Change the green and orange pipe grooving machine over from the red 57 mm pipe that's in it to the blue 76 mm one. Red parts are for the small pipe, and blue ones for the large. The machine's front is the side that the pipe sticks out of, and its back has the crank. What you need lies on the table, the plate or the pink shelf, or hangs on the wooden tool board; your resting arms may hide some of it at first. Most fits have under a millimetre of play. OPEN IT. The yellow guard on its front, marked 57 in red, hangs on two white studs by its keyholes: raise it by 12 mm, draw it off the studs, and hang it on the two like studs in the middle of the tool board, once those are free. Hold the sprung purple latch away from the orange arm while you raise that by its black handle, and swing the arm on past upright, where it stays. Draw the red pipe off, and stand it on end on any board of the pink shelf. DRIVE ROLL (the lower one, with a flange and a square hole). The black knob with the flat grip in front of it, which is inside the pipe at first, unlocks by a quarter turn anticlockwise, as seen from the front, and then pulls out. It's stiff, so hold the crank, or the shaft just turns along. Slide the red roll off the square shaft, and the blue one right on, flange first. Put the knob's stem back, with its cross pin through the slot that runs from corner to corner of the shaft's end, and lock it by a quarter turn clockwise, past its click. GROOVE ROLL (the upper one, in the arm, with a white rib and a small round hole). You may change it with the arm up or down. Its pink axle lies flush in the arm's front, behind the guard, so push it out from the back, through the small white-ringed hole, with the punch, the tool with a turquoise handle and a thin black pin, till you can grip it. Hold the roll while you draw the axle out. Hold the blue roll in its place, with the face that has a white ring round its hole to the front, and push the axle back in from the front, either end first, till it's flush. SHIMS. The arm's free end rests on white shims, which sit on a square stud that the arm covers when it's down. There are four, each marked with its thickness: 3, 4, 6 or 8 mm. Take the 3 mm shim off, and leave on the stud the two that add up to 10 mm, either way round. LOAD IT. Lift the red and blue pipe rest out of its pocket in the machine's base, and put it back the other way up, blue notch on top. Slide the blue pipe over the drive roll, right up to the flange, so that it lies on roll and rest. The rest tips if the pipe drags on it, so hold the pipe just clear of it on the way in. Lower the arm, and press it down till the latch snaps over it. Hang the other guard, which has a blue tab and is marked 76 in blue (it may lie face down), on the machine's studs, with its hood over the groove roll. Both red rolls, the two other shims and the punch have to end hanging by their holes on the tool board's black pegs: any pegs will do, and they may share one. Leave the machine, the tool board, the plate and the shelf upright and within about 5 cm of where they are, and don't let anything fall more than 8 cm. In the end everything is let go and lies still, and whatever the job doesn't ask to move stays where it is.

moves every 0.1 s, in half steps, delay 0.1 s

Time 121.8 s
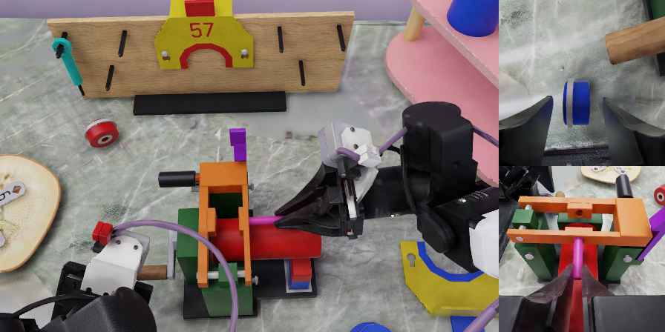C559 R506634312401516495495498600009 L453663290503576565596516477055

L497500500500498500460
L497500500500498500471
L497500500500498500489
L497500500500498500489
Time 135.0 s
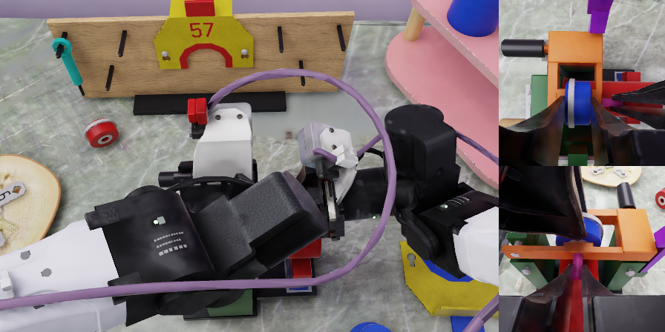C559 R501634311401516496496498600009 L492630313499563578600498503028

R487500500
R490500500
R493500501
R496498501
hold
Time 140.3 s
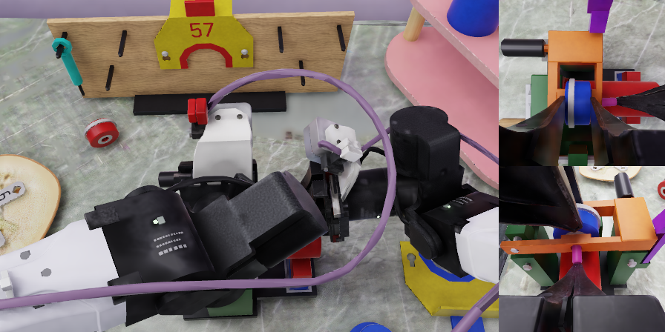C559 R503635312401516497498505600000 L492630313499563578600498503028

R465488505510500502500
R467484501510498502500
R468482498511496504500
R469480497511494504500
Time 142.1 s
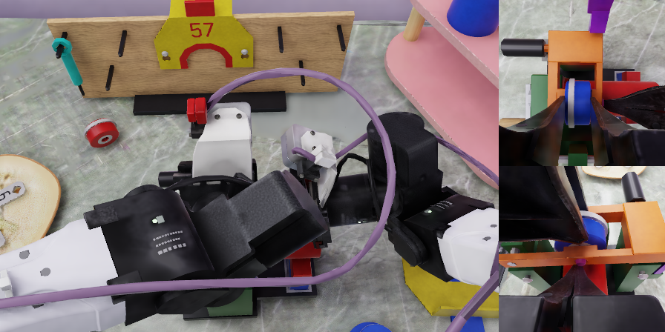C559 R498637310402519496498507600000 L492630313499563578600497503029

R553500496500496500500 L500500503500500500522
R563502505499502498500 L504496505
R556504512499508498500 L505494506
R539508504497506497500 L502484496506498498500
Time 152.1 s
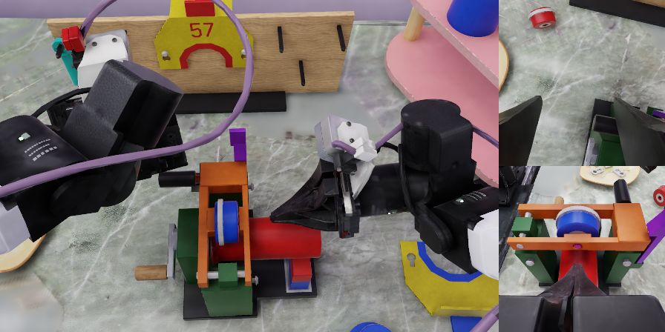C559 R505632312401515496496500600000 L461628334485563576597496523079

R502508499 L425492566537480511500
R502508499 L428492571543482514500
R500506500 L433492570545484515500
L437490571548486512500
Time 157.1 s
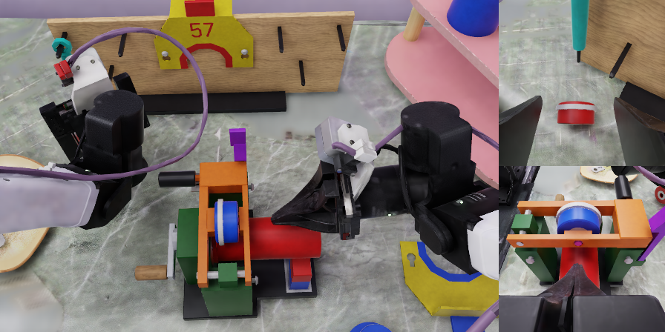C559 R505633312401516496496501600000 L436653368451523584586499551079

L497560500
L497552500
L497538500
L497532500
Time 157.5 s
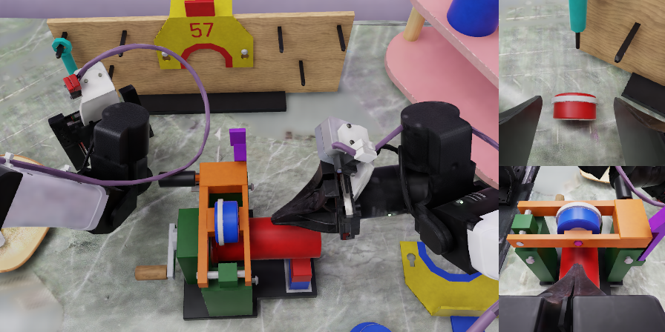C559 R505633312401516496496501600000 L436660368451524584586500551079

L496530498
L495532497497500500500
L493536495
L494536492493500501500
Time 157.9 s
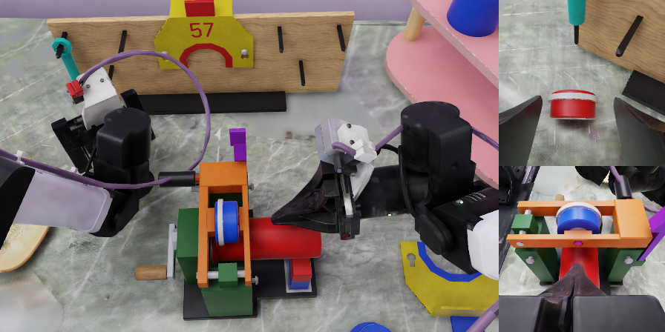C559 R505633312401516496496501600000 L436663369451523584586499551079

L492534493
L492528493
L493524495
L493520495
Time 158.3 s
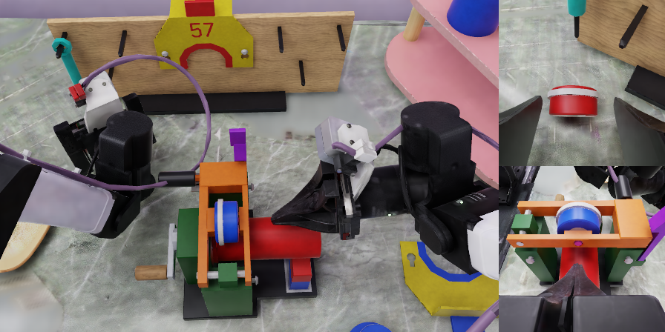C559 R505633312401516496496501600000 L436665368451524584586500551079

L493520495
L493520495
L493520495
L493518495
L495512497
hold
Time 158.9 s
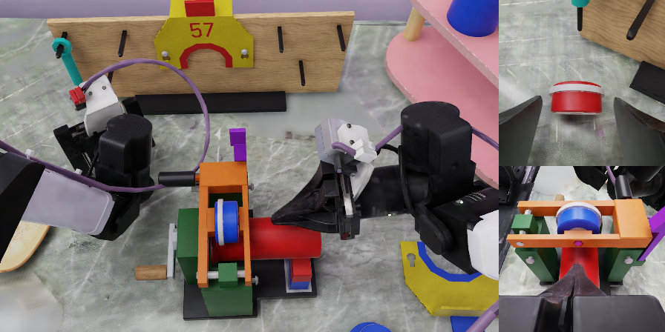C559 R505633312401516496496501600000 L435667368450525583586501551079

hold
hold
hold
L502498499500500500460
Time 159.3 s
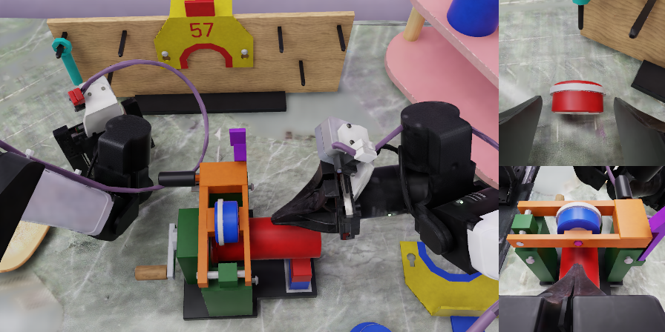C559 R505633312401516496496501600000 L435667368451525583586501551079

L502500499500500500460
L500500500500500500472
L502500499500500500489
L500500500500500500489
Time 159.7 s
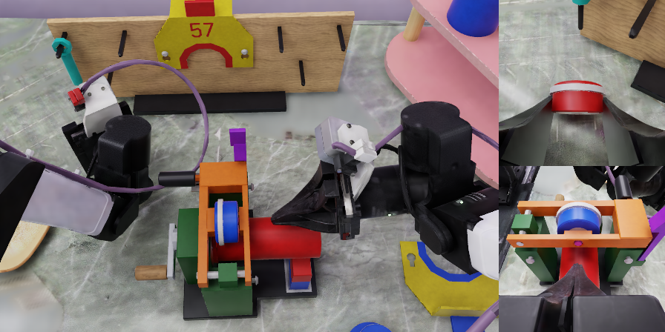C559 R505633312401516496496501600000 L435667368451525583586501551052

L500500500500500500489
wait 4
L500488497498500501490
L499478496494500502490
L500464497498500501490
L500450500
L501452502
L502452506
L503454507509500498490
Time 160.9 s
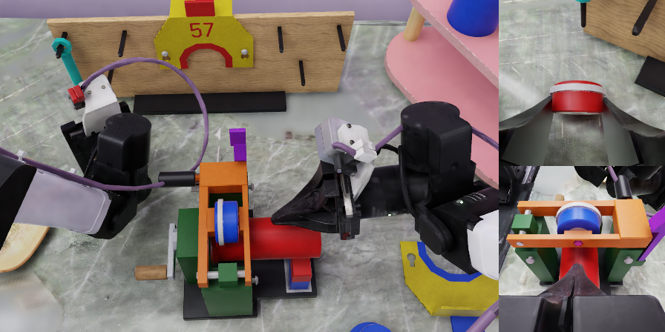C559 R505633312401516496496501600000 L434667366450528582586504551052

L505454509510500497490
L504454512510500497490
L504452512510500497490
L503456510510500497490
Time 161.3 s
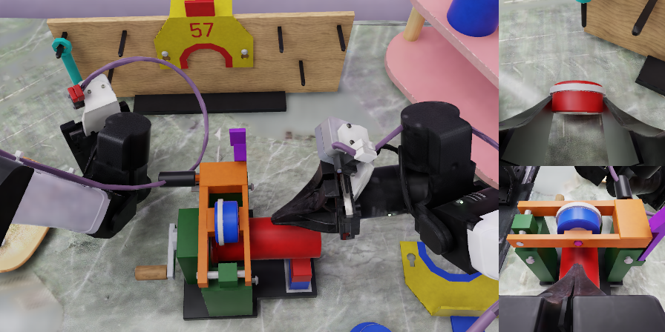C559 R505633312401516496496501600000 L434667366450529582586505550052

L503468507509500498490
L502484506
L502496506
L501498504
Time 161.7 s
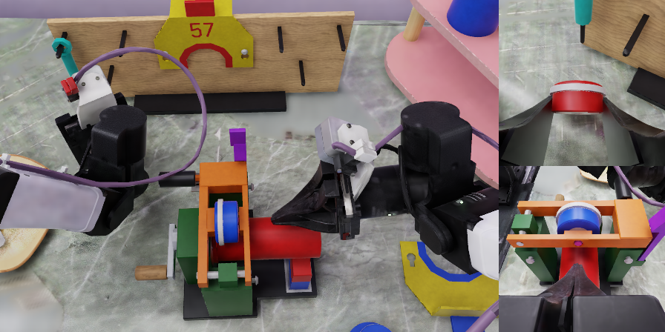C559 R505633312401516496496501600000 L435662367451526583586501551052

L501498504
L501498504
L501498504
L501498504
L501498504
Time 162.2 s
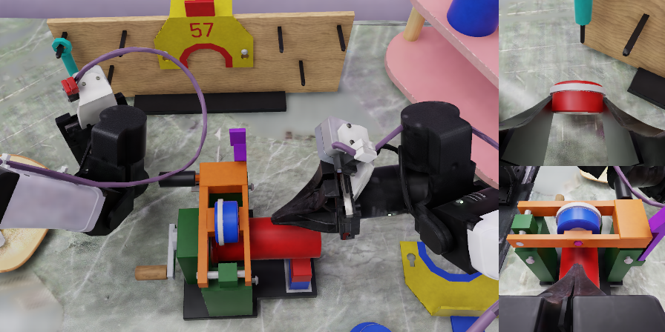C559 R505633312401516496496501600000 L435661367451526583586502550052

L503498503
L503500503
hold
L500504500
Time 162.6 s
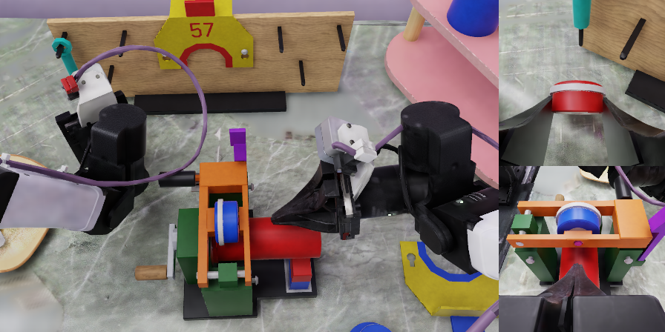C559 R505633312401516496496501600000 L435661368451525584586501550052

L499506498
L499508498
L499508498
L499508498
L499506498
L499504498
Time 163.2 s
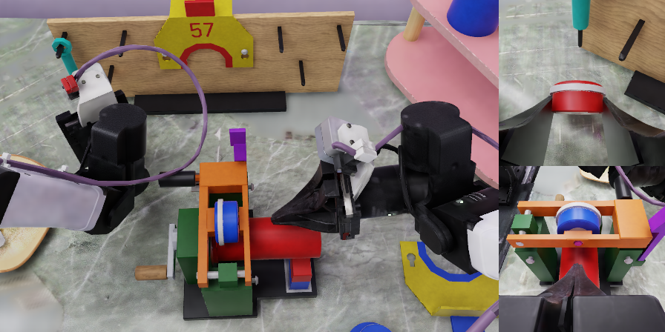C559 R505633312401516496496501600000 L435661368451525584586500550052

hold
hold
L497506493489510509490
L496510485479520519490
L496504485470530527490
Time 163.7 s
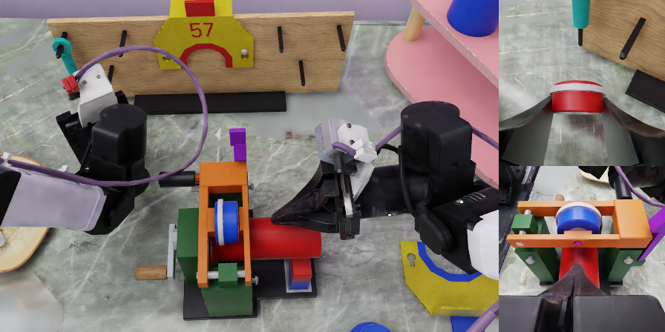C559 R505633312401516496496501600000 L435661368451525584587502550052

L493498485465536533490
L489490480462540536490
L490482478462540536490
L498476478464540535490
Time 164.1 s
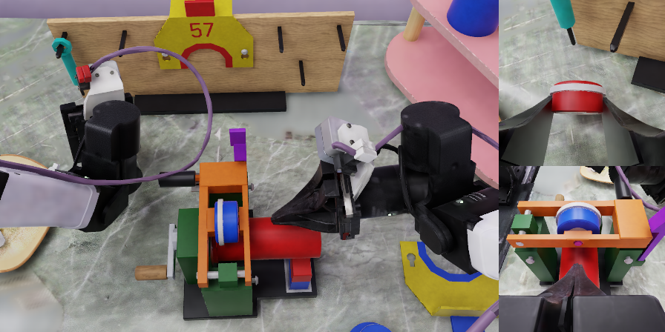C559 R505633312401516496496501600000 L434661368459530586591520536052

L506476479465540533490
L518484481462540533490
L526484484462540533490
L532476498465536530490
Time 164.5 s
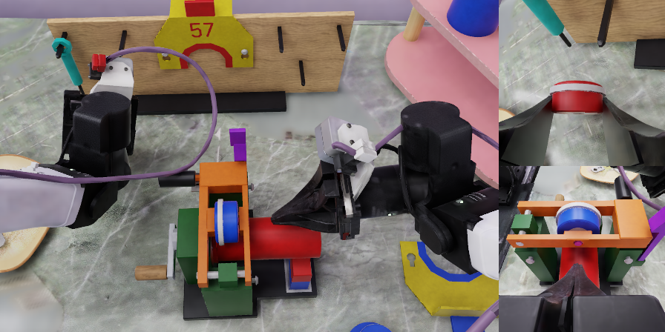C559 R505633312401516496496501600000 L435658366467536587591536520052

L539464510471534528490
L533460515482526519490
L527466511490518510490
L519478505494512505490
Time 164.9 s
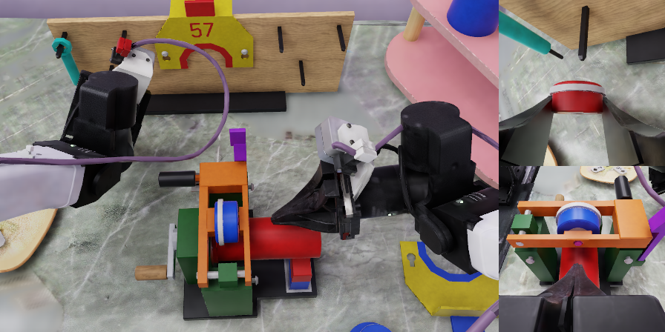C559 R505633312401516496496501600000 L438655369472544586586550502052

L514484504496510501490
L515484509497508500490
L516482513500508500490
L516484513500506500490
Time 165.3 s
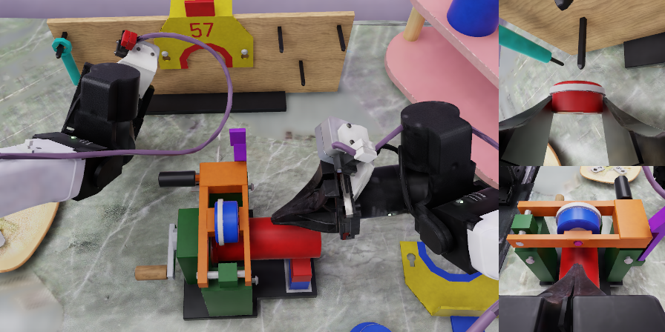C559 R505633312401516496496501600000 L439653370473544586586552500052

L513492507499506498490
L511502501497506500490
L509506498494506499490
L509508498494506499490
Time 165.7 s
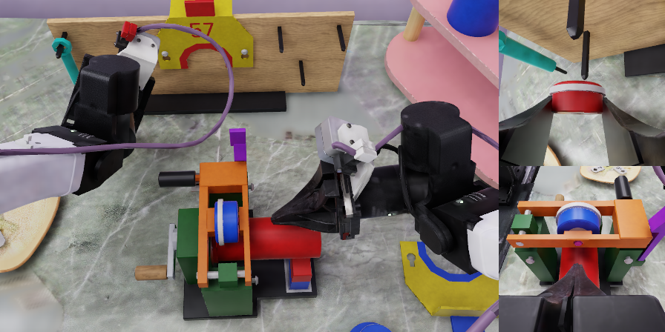C559 R505633312401516496496501600000 L439650372474542587586551501052

L509508498494506499490
L509506498496506501490
L507504499
L504500499
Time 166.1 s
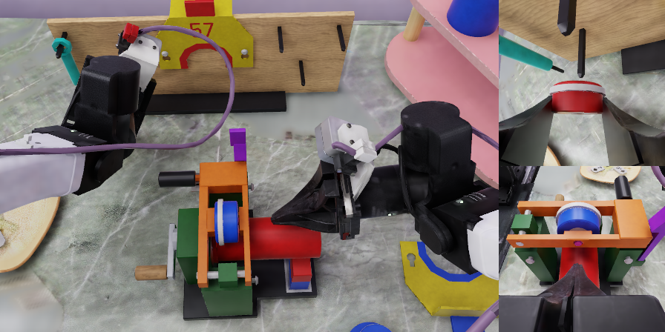C559 R505633312401516496496501600000 L440651372475543586586551499052

L504500499
hold
hold
hold
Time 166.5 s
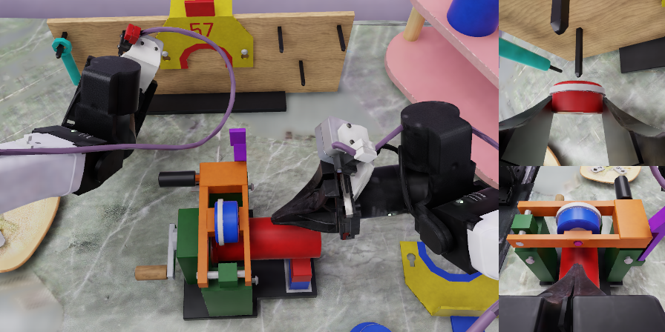C559 R505633312401516496496501600000 L440652371476544586586552498052

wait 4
L498496507
L500494513
L499494514
L498498510
L495502504
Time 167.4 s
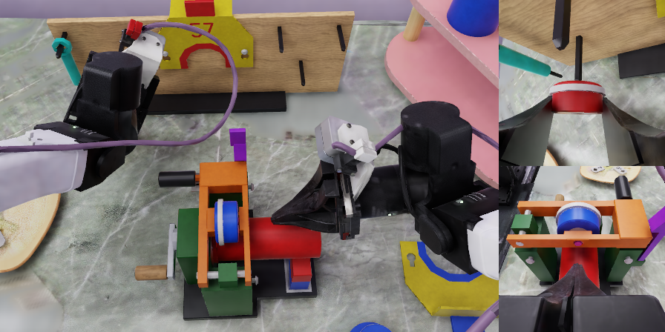C559 R505633312401516496496501600000 L441650373476543587586551498052

L494506499
L493506501
L494504499
L493506501
L496504501
L496504501
hold
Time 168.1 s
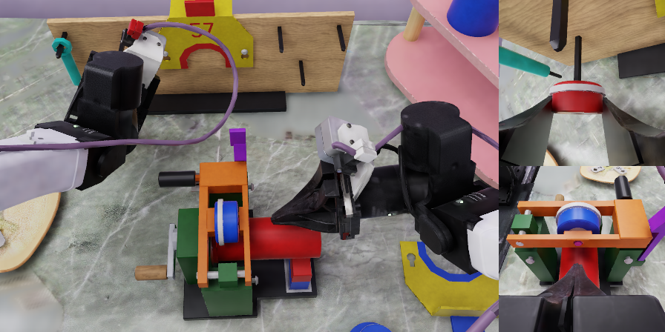C559 R505633312401516496496501600000 L441651373476544587586552497052

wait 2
L497498503
L498498504
L498498504
L498498504
hold
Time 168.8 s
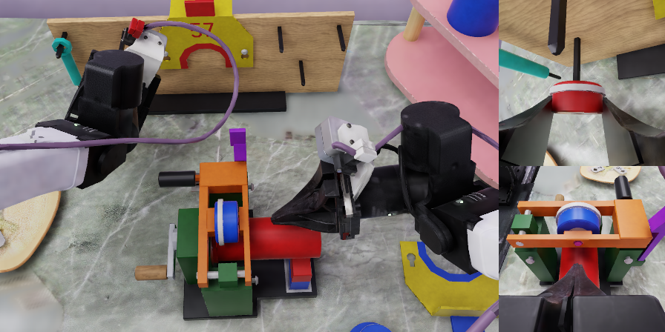C559 R505633312401516496496501600000 L442651374477544587586551497052

L496502501
L496502501
L496502501
L496502501
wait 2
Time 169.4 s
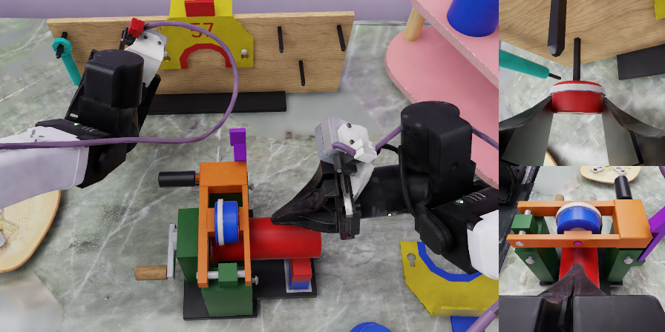C559 R505633312401516496496501600000 L441651374476544587586552497052

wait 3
L501500504
L502500512
L502500512
L499502514
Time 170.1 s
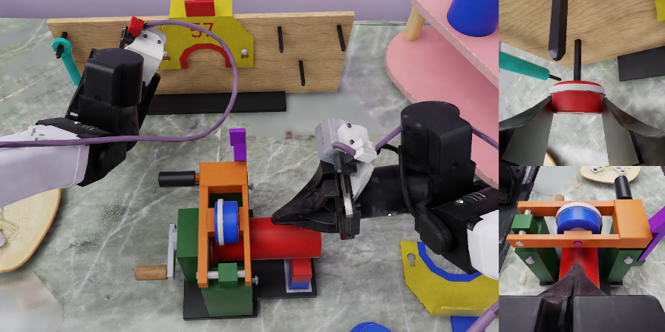C559 R505633312401516496496501600000 L441651375476544587586552497052

L497504513497502500490
L497504513
L499504514
L501504514
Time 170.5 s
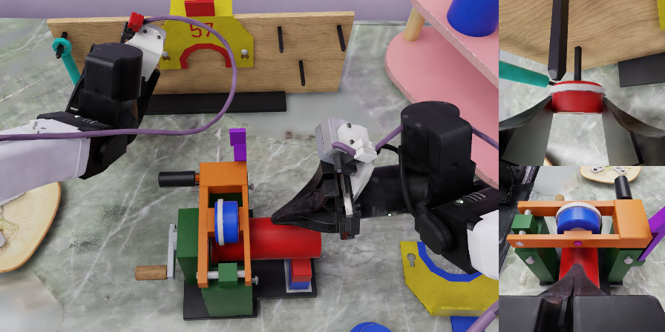C559 R505633312401516496496501600000 L441651377477544587586551497052

L503506513
L501506514
L499504514
L500502513
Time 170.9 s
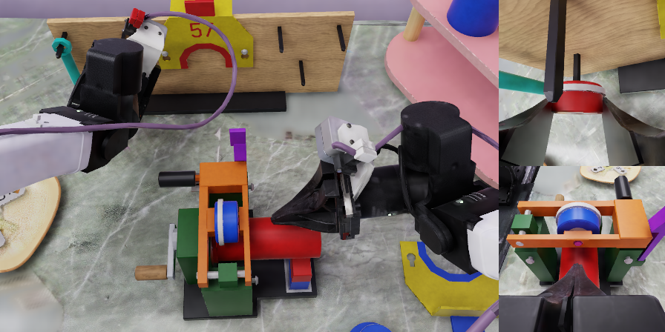C559 R505633312401516496496501600000 L441652379477544587586551497052

L500502513
L499502514
L500500516
L500498516500498500490
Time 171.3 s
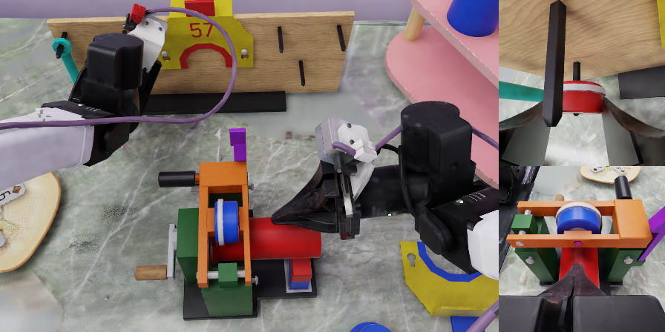C559 R505633312401516496496501600000 L441652382477545587586551496052

L500496516
L502496512502498499490
L499498506
hold
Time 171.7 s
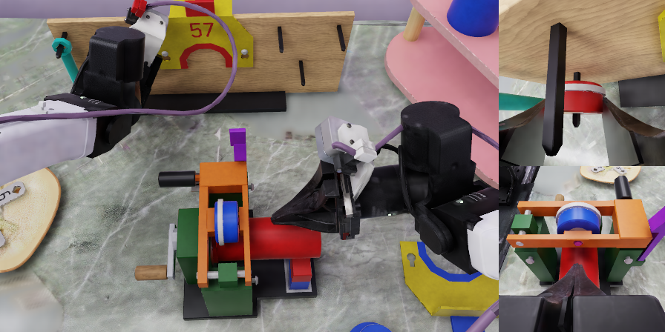C559 R505633312401516496496501600000 L441652384477544587586551497052

hold
hold
R476502496 L500498500502500499517
R452506492 L500498500502500499517
R458506496 L500498500502500499515
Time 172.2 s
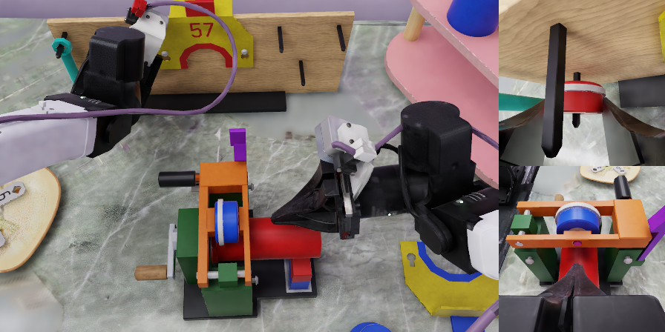C559 R505633312401516496496501600000 L441652384477544587586551497059

R470504498
R492498506 L507500477497500500500
R497496505 L514500453494502502500
R498498504 L521498437486516499500
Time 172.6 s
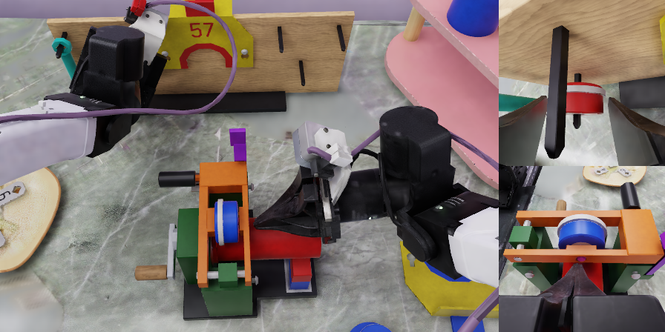C559 R500634310401516495495502600000 L441651384477544587586551497067

L524494424481530495500
L531484426477546490500
L530484432474554487500
L526490433472558487500
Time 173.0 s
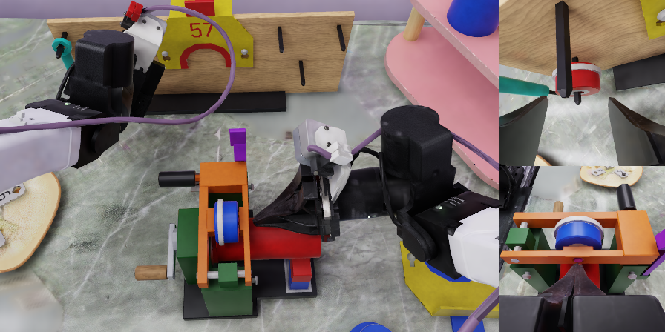C559 R500634311401516496496501600000 L443647378488548587587548486067

R500504497 L519500431470558488500
R500504497 L520508420467560488500
R502504496 L528510411467560488500
R502504496 L533504404467562488500
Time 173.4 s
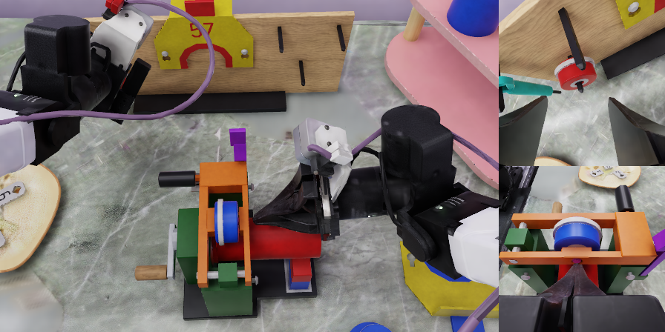C559 R500633312401515497497500600000 L443642374508552585585542467067

R502504496 L536500401469562487500
R502504496 L540498396469562487500
R502504496 L541494395470562485500
R500504497 L544492392469560484500
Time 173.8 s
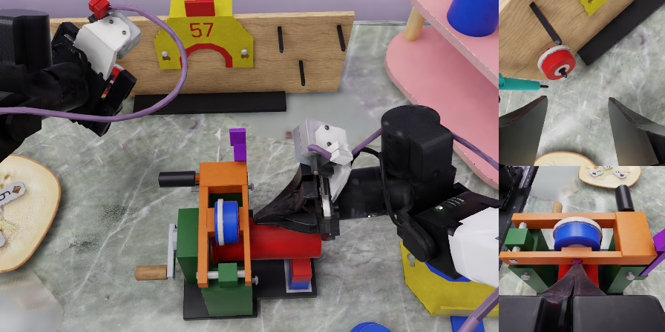C559 R500634311401515497497500600000 L445638364533559573575532441067

R500502497 L546486391471560483500
L549482391472560481500
L553482388472562481500
L556482385471562480500
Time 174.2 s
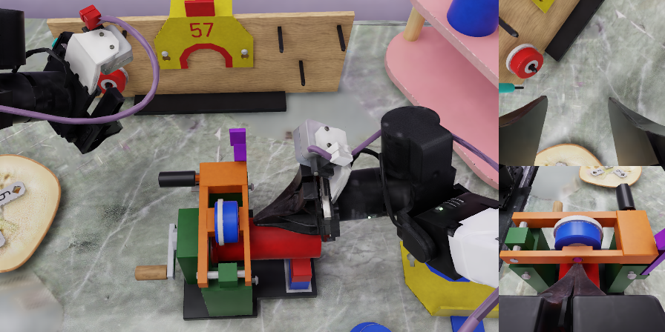C559 R500634311401516497497501600000 L449635354552564557560521423067

L558482384471560480500
L561484381470560478500
L564488382470558478500
L553494400472546481500
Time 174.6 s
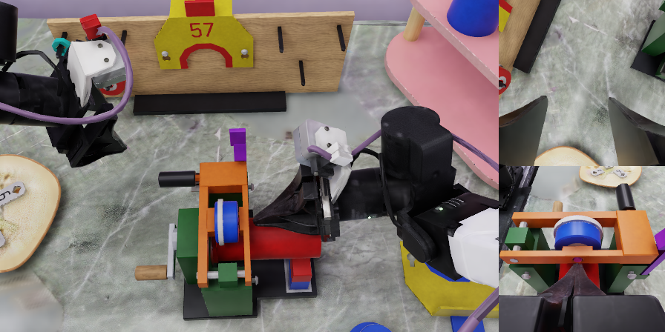C559 R500634311401516497497501600000 L455631343567564538540511409067

L554496408473544483500
L552500412473542483500
L555502415473540483500
L548506425475532484500
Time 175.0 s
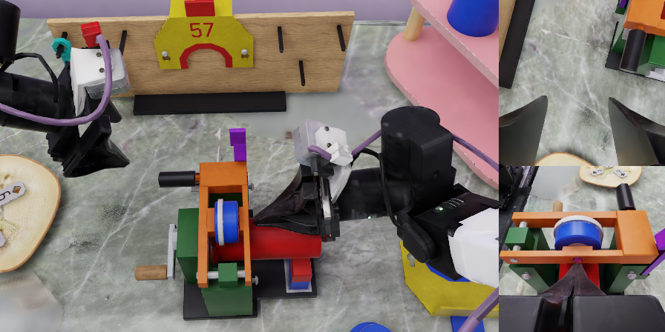C559 R500634311401516497497501600000 L459629336574562524526506404067

L545512435476528486500
L543512445477524488500
L544514449478524489500
L542514450478522489500
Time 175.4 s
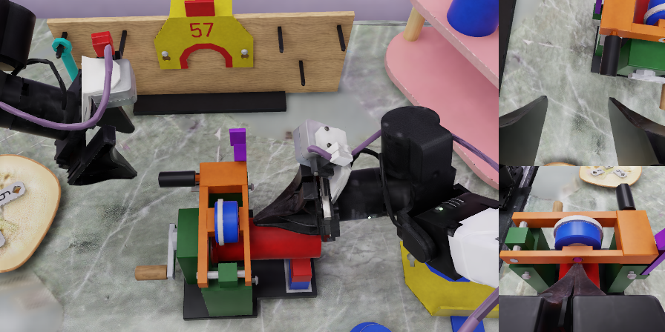C559 R500634311401516497497501600000 L462630333577562514516502401067

L539512453478520489500
L539512453478520489500
L538512454480518491500
L535510454480516491500
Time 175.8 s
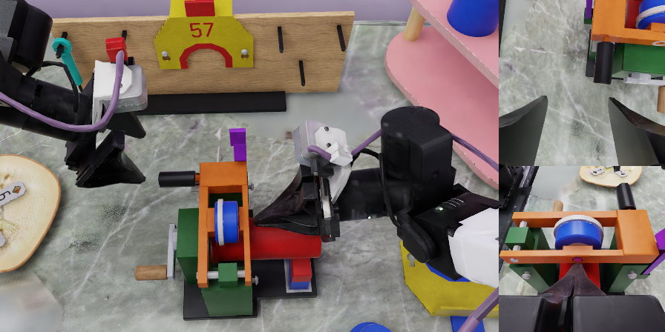C559 R500634311401516497497501600000 L465631332578561509511501401067

L528506455480514491500
L522504457480512491500
L520504458480510491500
L520504458480510491500
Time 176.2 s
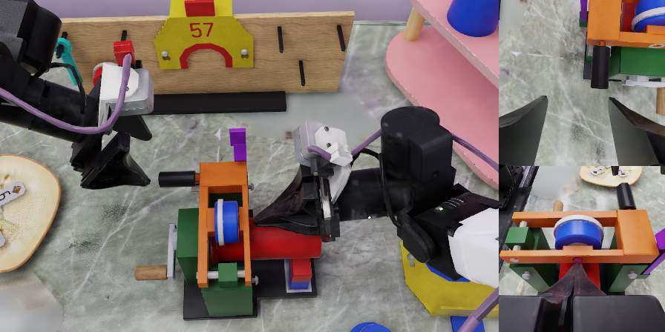C559 R500634311401516497497501600000 L467632331579562507508500400067

L520504458481510489500
L518504462482508491500
L513504472487506493500
L506504479490504498500
